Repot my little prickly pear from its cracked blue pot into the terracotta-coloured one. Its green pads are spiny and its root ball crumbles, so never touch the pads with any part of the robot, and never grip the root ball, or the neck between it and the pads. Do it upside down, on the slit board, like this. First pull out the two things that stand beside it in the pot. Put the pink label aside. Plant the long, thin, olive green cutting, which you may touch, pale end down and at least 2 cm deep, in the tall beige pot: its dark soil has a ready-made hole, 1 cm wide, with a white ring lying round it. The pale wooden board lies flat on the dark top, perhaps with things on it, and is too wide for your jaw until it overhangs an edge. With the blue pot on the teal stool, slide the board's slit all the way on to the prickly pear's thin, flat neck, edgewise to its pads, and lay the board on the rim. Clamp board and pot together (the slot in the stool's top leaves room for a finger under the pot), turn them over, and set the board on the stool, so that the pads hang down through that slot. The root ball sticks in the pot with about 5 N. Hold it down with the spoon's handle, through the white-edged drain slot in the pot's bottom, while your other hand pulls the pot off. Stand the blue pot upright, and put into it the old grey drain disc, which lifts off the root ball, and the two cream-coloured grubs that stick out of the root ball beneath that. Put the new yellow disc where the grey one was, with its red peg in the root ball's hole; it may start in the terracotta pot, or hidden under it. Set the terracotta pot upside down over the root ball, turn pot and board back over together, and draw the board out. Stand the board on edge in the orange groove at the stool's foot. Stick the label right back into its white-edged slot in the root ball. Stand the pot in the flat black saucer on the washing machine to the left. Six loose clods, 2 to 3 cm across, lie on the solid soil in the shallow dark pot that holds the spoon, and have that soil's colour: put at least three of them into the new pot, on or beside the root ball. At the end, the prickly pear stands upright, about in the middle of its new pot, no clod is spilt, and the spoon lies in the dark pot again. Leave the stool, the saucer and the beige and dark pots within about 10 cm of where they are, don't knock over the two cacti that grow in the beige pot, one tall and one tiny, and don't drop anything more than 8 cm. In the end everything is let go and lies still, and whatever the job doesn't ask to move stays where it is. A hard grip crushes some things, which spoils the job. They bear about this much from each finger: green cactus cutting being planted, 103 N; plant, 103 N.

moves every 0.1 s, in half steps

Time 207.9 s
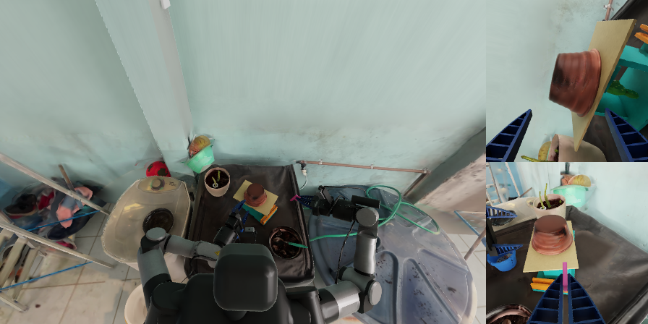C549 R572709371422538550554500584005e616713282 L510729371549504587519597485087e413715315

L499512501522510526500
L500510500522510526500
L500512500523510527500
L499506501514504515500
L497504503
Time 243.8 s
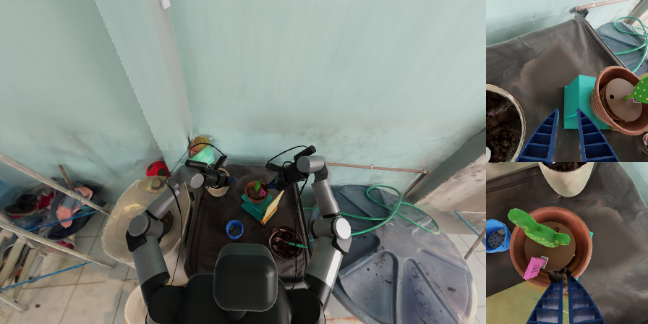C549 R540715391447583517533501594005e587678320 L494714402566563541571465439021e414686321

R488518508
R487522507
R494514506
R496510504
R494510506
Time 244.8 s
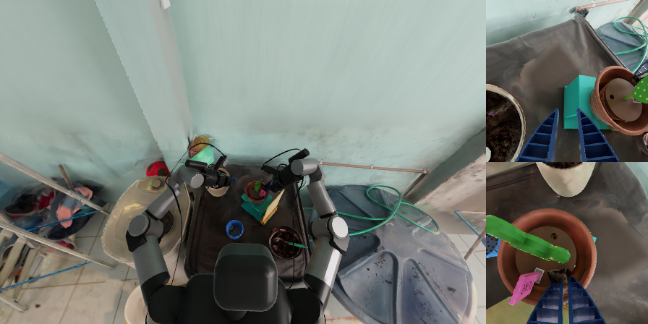C549 R535722393447583517533502594005e586680321 L494714402566563541571465439021e414686321

R503498503
hold
hold
R501500501503498500523
R501500501503498500523
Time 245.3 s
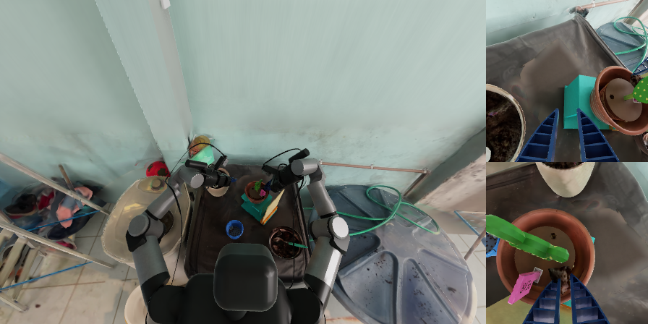C549 R536721393447583518532500595017e587680321 L494714402566563541571465439021e414686321

R500500500500500500516
hold
hold
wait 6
R524464488500502503500
R550426477501506504500
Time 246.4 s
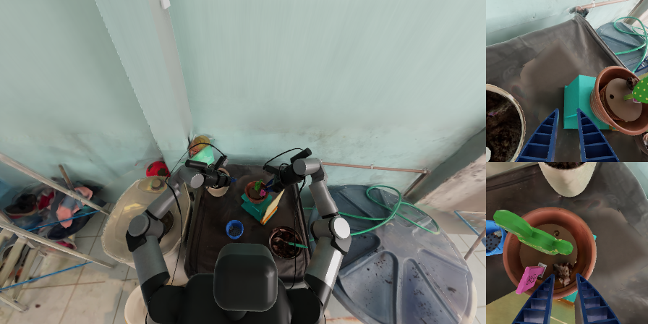C549 R539717391446582518533501594026e590679319 L494714402566563541571465439021e414686321

R569416462505518511500
R568430447507526516500
R564466439501526510509
R551490441496522504509
R545498440494520503505
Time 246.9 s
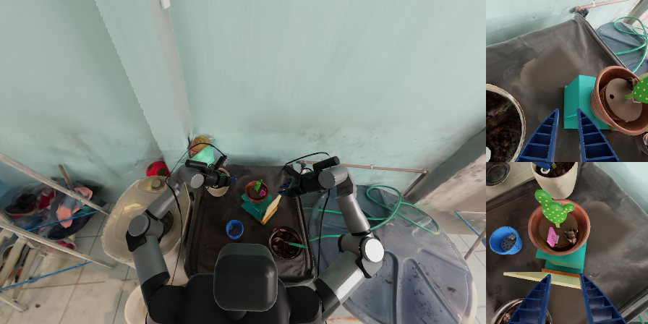C549 R552705377443577529552505585034e609676302 L494714402566563541571465439021e414686321

R529498464496512501500
R524514464493510496500
R521526447489514494500
R529528437487516493500
R519518462492510494500
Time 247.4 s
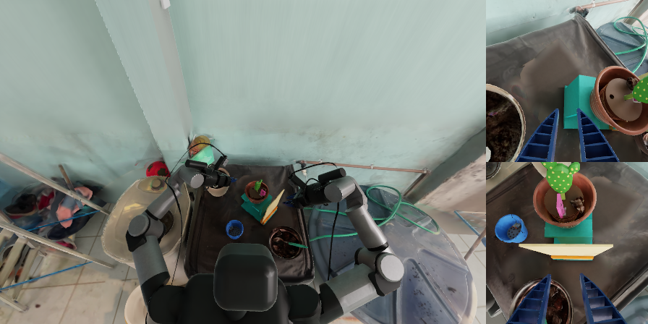C549 R558709365450581529562510578035e616673290 L494714402566563541571465439021e414686321

R514526465490508493500
R514538451488512490500
R519546441485512487500
R512530464489508491500
R509532466489508491500
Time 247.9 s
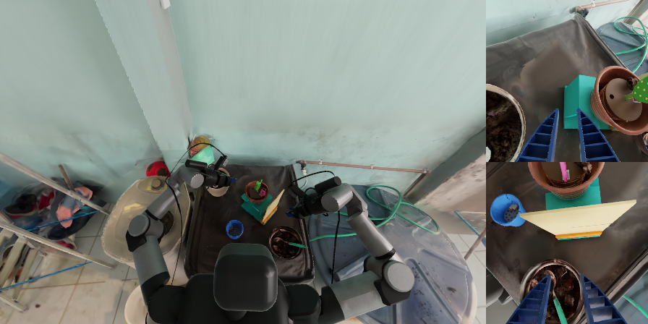C549 R561716354458588525569513571035e619670283 L494714402566563541571465439021e414686321

R513544455488510487500
R514552448486510483500
R509534466490506490500
R508534468490504490500
R511546456488508484500
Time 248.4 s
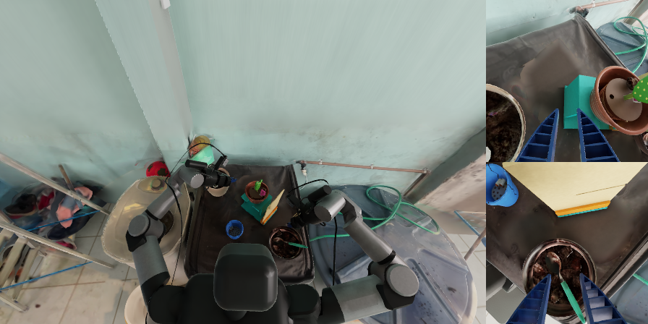C549 R563727344470594518576512564035e619668280 L494714402566563541571465439021e414686321

R513554447485510481500
R509534466492506488500
R509534466493504487500
R512544458492510483500
R511550451489508483500
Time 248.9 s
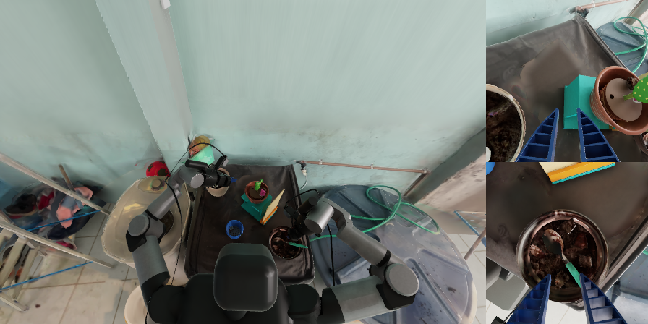C549 R566737334485598512582506557035e619669280 L494714402566563541571465439021e414686321

R509534466492504488500
R508528473493504490500
R509526475496506490500
R508524473496506490500
R509520478497504491500
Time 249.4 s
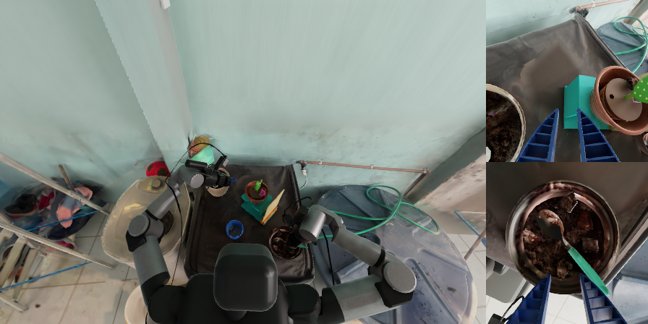C549 R568744327494600508585501553035e619670281 L494714402566563541571465439021e414686321

R506516483497502494500
R505514487497504494500
R506512489497504494500
R505510487
R505510490499502496500
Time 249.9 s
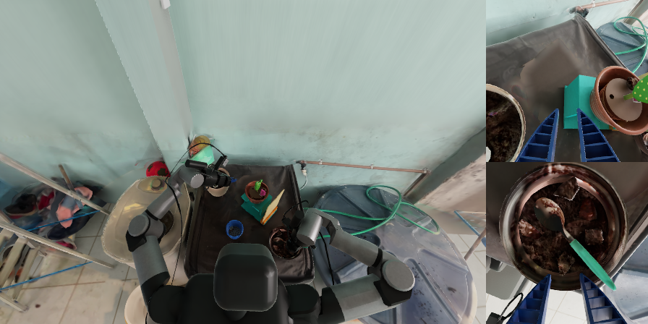C549 R569747323498600506586498551035e619671282 L494714402566563541571465439021e414686321

R505512490
R503508492
R503502497
hold
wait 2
R500512500497514497500
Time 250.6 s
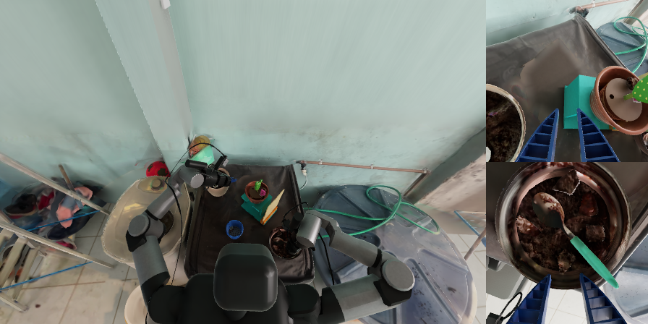C549 R569748322500600506588497548035e619671282 L494714402566563541571465439021e414686321

R501524499494528497500
R497532497492528497500
R500532497492528497500
R500534497496516498500
R501534499
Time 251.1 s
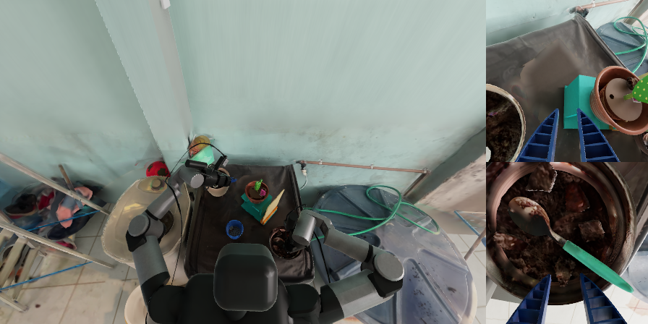C549 R569756322503600501596497529035e619676287 L494714402566563541571465439021e414686321

R500534497
R500534497
R500520497499500501494
R499506496499500501494
R499500499500500500488
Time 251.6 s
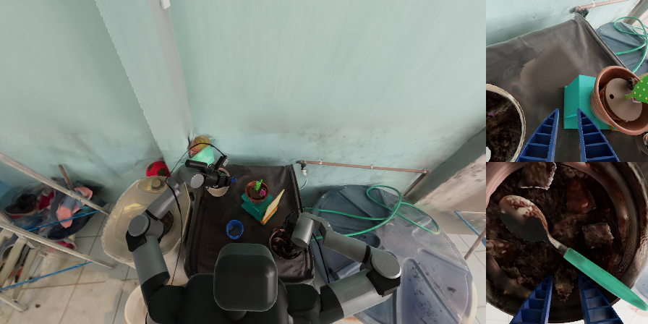C549 R569761322503600501596497529028e619678287 L494714402566563541571465439021e414686321

R500500500500500500488
R500500500500500500488
R500500500500500500489
R500500500500500500490
R500500500500500500494
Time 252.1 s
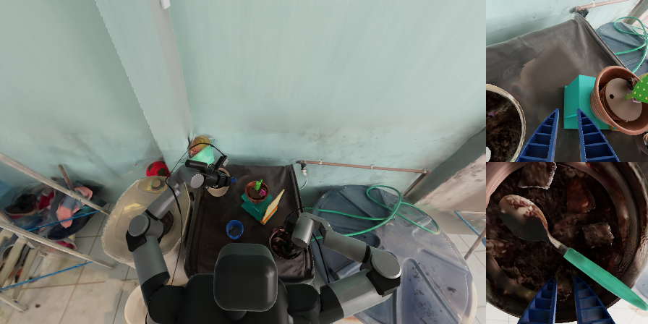C549 R569761322503600501596497529018e619678287 L494714402566563541571465439021e414686321

R500500500500500500494
R500476500500500500494
R500450500500500500504
R501438507
R501438507
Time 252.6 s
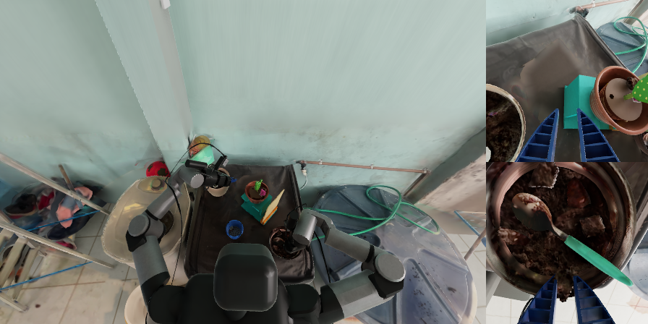C549 R569752321502600500596498529018e619675286 L494714402566563541571465439021e414686321

R500462506
R501486507
hold
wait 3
R488498519507506502500
R479498536516508502500
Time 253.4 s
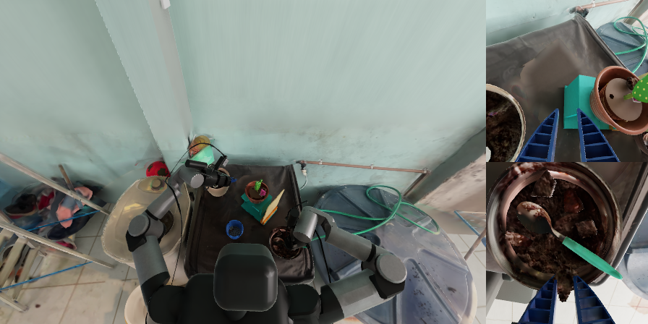C549 R568748324502600504596497526018e618674287 L494714402566563541571465439021e414686321

R476498539517506503500
R485500519508504503500
R488500517508504503500
R487500521510504502500
R487500518507502502500
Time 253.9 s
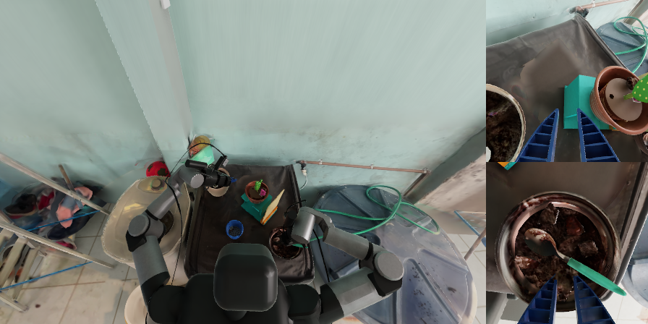C549 R565748330501599513598496522018e618675288 L494714402566563541571465439021e414686321

R488500517507502502500
R490500515507504502500
R490500512506502503500
R490500512506502503500
R493500513506502500500
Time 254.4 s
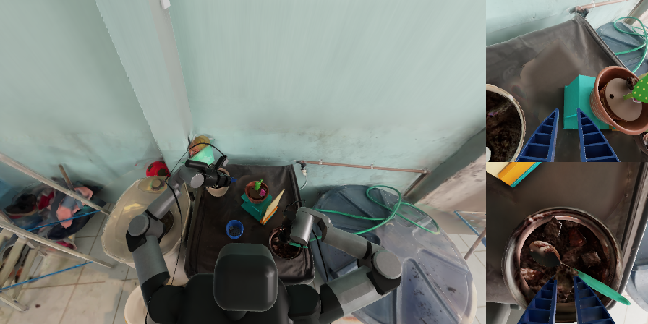C549 R563748334500598518598496519018e617675290 L494714402566563541571465439021e414686321

R493500507
R496500501
hold
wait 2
R477464508503506511500
R454428516502512523500
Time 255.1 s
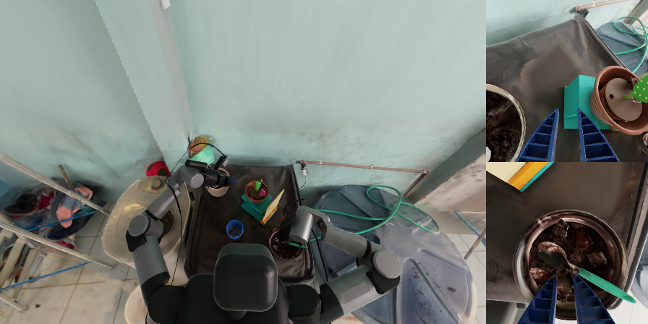C549 R559744334495598518599502516018e616675291 L494714402566563541571465439021e414686321

R438412531508514523500
R431416532508516520500
R420426532508514514500
R417432537510516510500
R421450536510512507500
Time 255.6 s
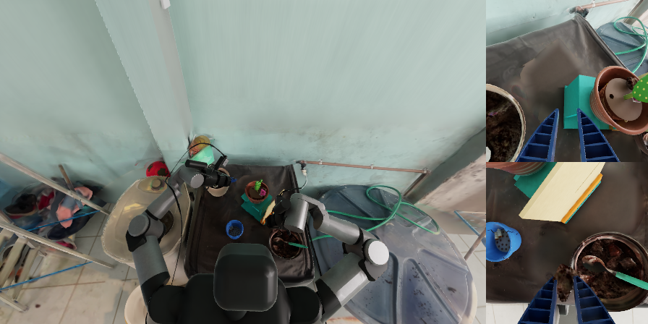C549 R540725343486595527599515501018e608672302 L494714402566563541571465439021e414686321

R433464534510510502500
R440472530507510499500e444470545
R441476537510510496500e438462539
R446480545512510492500
R446482545512508492500
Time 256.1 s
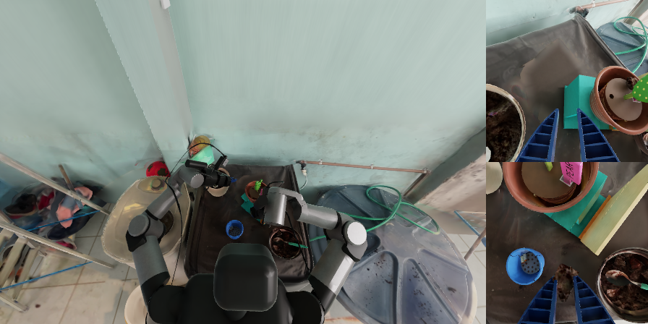C549 R526719353492593536599512492018e593667314 L494714402566563541571465439021e414686321

R462484556514506489500
R476488564516502488500e447466514
R481490565515502486500e455464507
R504488565514498489500
R515492557513494493500
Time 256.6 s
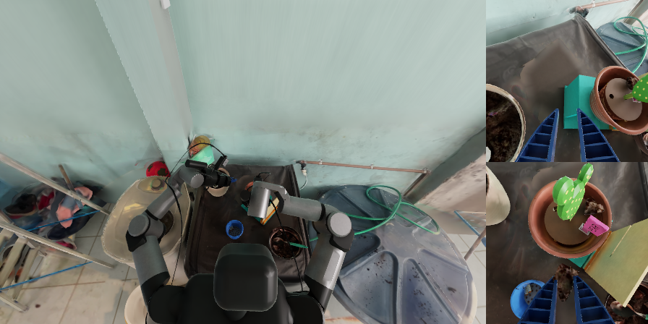C549 R522716369501587549600503493018e582662318 L494714402566563541571465439021e414686321

R521496549510498496500
R517498536507498496500
R511508526e503492494
R504518518e502494496
R504518513
